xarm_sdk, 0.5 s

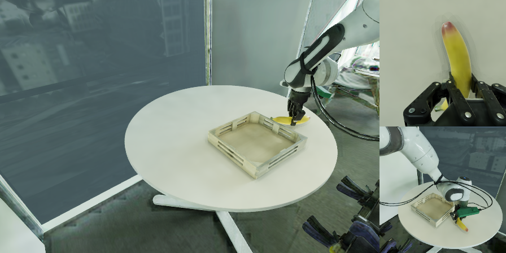R 594 -314 27, -1 0 -100, -77 64 1, 34. Camera 231 554 563, 68 -48 -56, -60 -80 -4
arm.set_servo_cartesian([594.4, -313.6, 27.0, 179.5, -0.2, -129.6])
arm.set_gripper_position(326)

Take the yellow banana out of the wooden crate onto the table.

arm.set_servo_cartesian([602.2, -317.7, 16.9, 179.8, -0.1, -129.4])
arm.set_gripper_position(4)
